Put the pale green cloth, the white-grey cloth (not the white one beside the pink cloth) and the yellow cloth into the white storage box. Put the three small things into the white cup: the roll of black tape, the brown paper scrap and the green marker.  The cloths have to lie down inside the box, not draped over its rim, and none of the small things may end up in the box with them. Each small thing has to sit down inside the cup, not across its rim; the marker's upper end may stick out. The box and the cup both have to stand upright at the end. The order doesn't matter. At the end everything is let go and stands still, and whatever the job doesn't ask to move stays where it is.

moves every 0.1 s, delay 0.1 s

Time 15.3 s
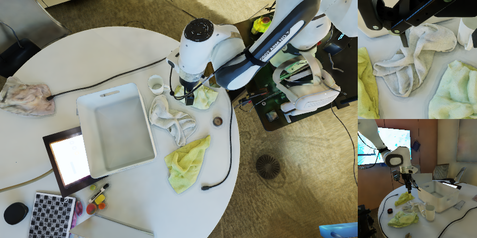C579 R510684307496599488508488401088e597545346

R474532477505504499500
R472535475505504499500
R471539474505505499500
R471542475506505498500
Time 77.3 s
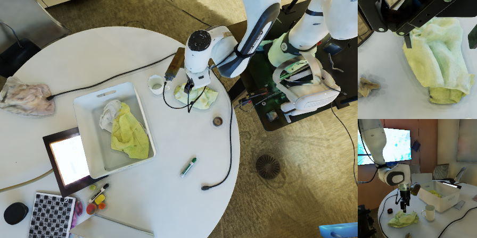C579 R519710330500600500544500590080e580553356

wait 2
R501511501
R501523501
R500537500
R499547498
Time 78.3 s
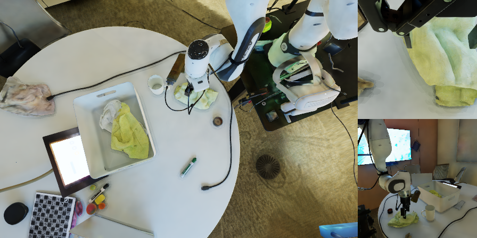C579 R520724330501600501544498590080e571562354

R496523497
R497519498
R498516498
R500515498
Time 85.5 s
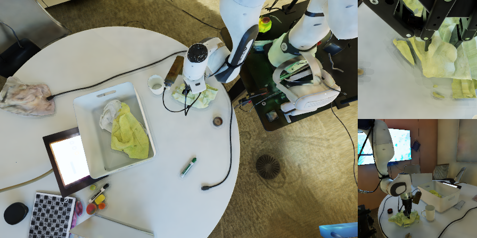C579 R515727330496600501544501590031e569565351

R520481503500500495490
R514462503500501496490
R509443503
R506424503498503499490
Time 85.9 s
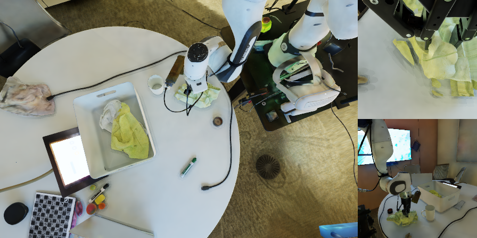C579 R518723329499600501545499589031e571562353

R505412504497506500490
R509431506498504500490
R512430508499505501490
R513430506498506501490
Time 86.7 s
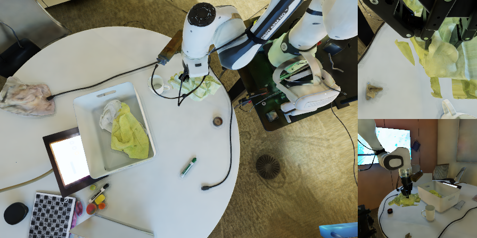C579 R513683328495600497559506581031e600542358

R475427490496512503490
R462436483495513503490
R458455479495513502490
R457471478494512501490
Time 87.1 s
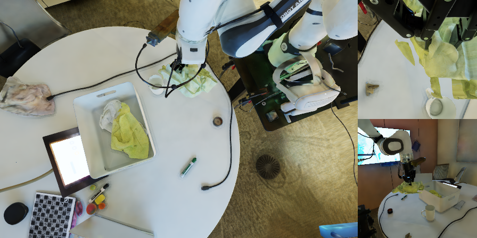C579 R504660326487599496567512573031e611538357

R458483478495511500490
R467493482496508499490
R465498481497507499490
R462500479497507499490
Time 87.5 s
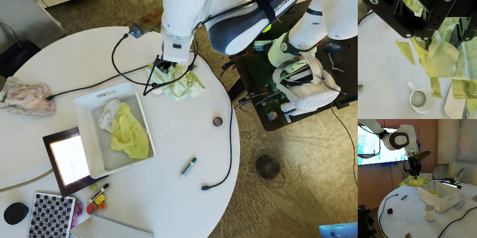C579 R492653321483598493574517565031e607540357

R457499477497507499490
R464500480497505499490
R462502480497505499490
R460504480497506499490
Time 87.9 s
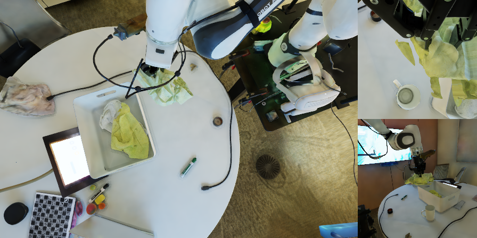C579 R482652316481598492578520559031e598543357

R455504478498507499490
R462505481498505499490
R460506481498505499490
R458506481498505499490
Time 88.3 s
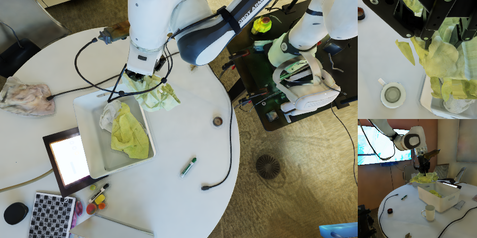C579 R471652311479597491581523554031e589547356

R454506480498506500490
R461505482498505499490
R460506481498505499490
R457506481498506500490
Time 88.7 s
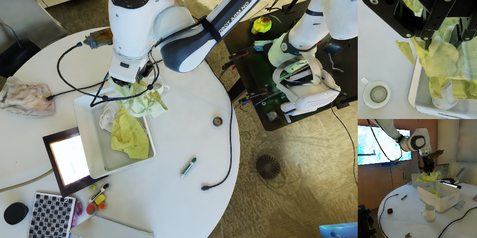C579 R460653307477597491584525549031e580553354

R453505479498507500490
R460505482498505500490
R459508481498505500490
R456510481498506500490
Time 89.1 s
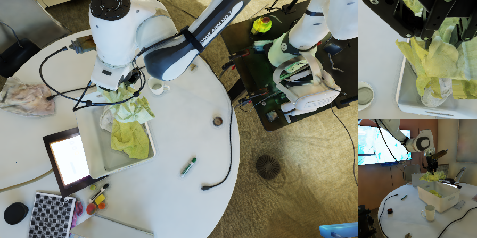C579 R449654302474596491586527543031e573561351

R452511480498507501490
R460511483498506500490
R463521484498505500490
R465529486498504500490
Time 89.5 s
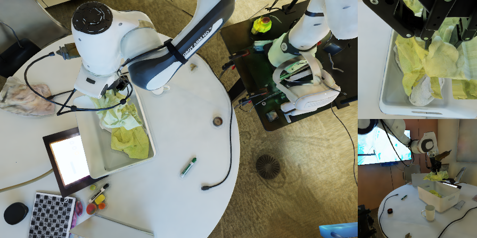C579 R439656297472596491588529538031e565570348

R465536486498504500490
R471531489499503500490
R478536492
R485540495
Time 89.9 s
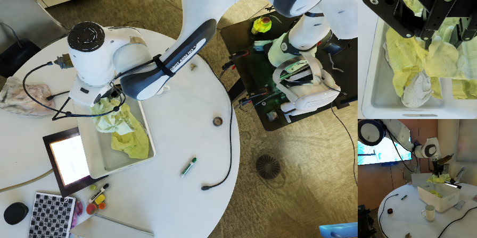C579 R431665294471595490589530534031e559581344

R489544497
R490536498
R490538498
R491540498
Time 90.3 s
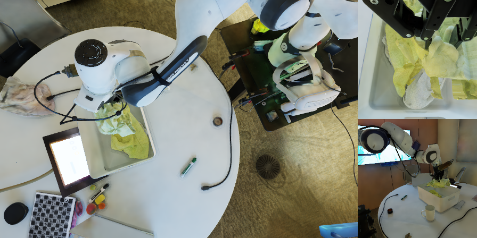C579 R430677293473596491590528534031e556590343

R492545499
R493536499
R493538499
R493537499
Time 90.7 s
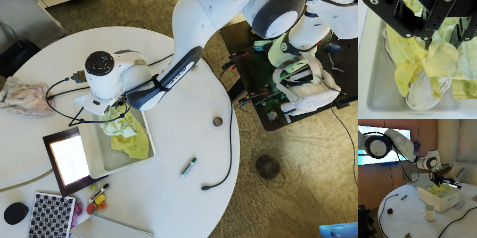C579 R430689293473596491590528534031e554596342

R492536499
R492534499
R492530499
R492525499
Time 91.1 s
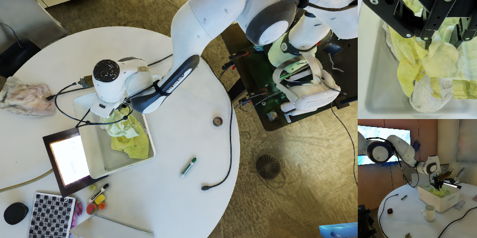C579 R430699293473596491590528534031e553602341

R492520499
R493514499
R493512499
R494512499
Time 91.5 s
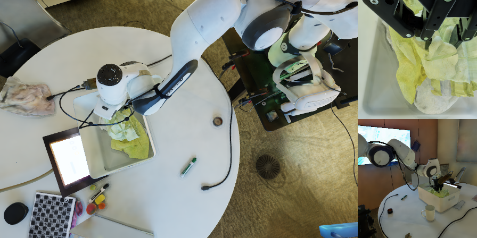C579 R429704293473596491590528534031e552606341

R494512500
R494513500
R494512500
R494511500
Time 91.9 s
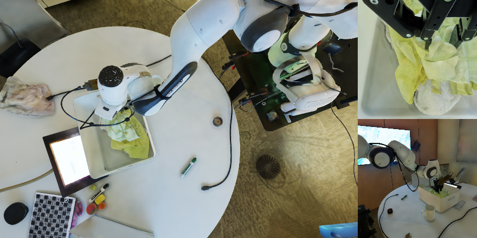C579 R429707293473596491590529534031e552608340

R495511500
R495510500
R496509500
R496508500
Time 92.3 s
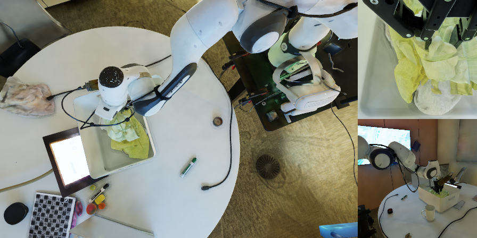C579 R429708293473596491590529534031e552609340

R496507500
R496507500
R496507500
R497507500
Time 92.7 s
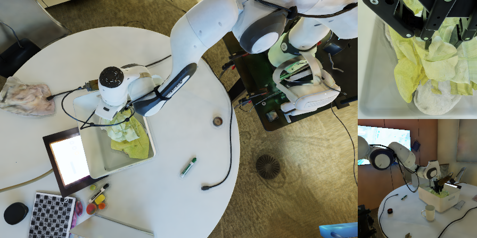C579 R429708293472596491590529534031e552610340

R497506500
R499504500
R500503500
hold
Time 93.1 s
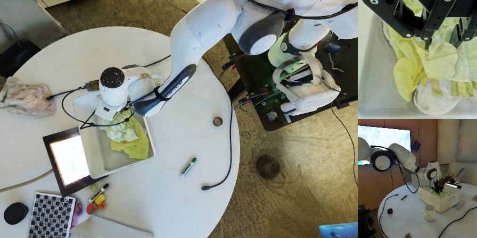C579 R428709293471595491589530533031e552611340

hold
hold
hold
R501500500499500499533
R501500500499500499533
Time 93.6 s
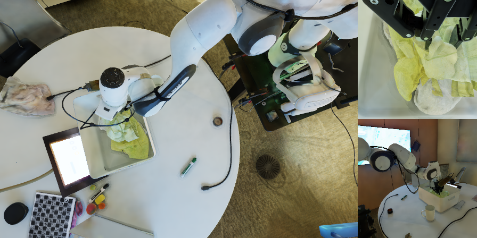C579 R428710293471595491589530533031e552612340

R501500500500500499533
R501500499500500500526
R501498498500499500517
R500497498499499500508
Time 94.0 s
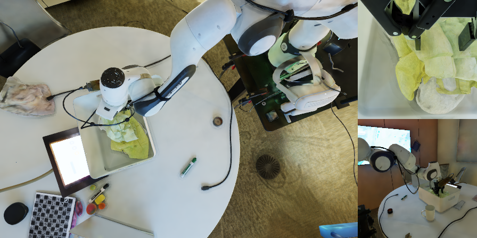C579 R428711293472595491590530533060e552612340

R499495498
R499494499
R499495499
R500496500
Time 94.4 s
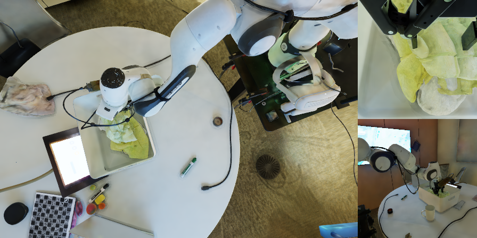C579 R428711293472595490589530533065e552612340

R500496500
R501497500
R501497500
R506486502500503499500
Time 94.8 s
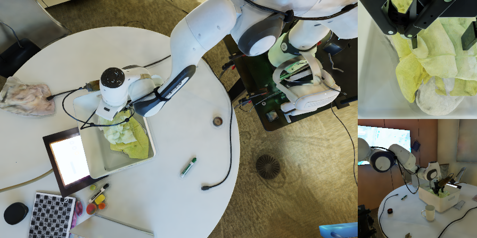C579 R428710293471595490589530534065e552611340

R510474504500505498500
R520455508500510496500
R531440512500514495500
R546436519500518493500
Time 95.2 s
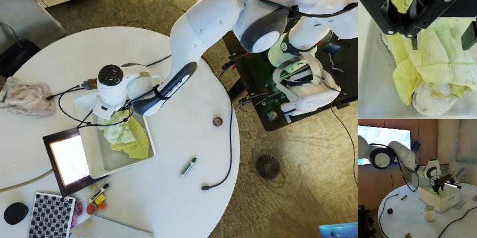C579 R428703292471595489590531530065e553606340

R560437526501519492500
R554458527502515492500
R558474530503514492500
R559486530503513493500
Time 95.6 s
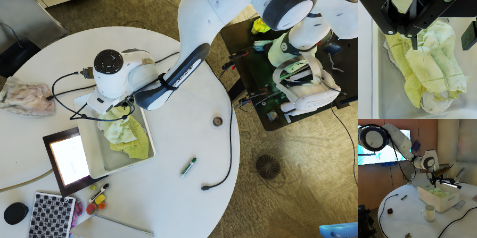C579 R436685294473596491594528517065e558585342

R562492530502513494500
R550494525502511496500
R551495522501511497494
R553496519501511497494
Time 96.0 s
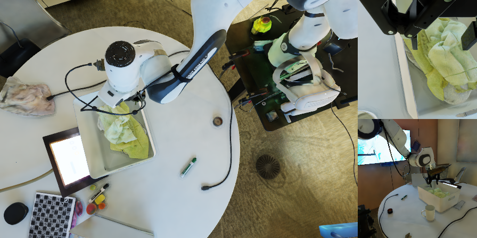C579 R449683299477597494597523509064e564573344

R557498518501512497500
R548498515501510498500
R549499511501511498500
R551500508501512498500
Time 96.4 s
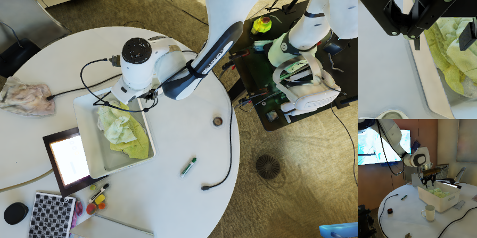C579 R461683302480598495598520502058e570565345

R555502506501513497500
R545501505501511498500
R546501503500511498495
R546503502500511499495
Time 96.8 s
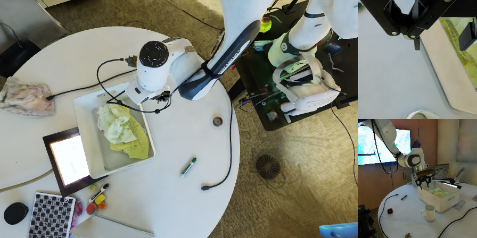C579 R474684301483598497598517494058e576559344

R551505500500512498500
R542503501501510499500
R543503500501511499500
R544503499501511499500
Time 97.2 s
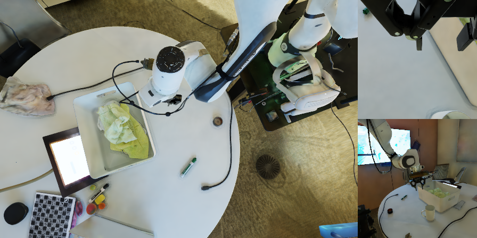C579 R486687299485599498598514486053e581555343

R548505498500512499500
R540503499501510499500
R541504499501510499495
R542504499501511499495
